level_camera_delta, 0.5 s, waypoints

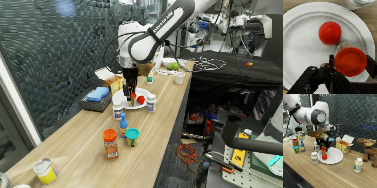R -51 414 658, 1 100 0, -29 0 -96, 51. Camera 470, 0 52 85, 100 0 0

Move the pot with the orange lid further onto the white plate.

R499505499500501500460
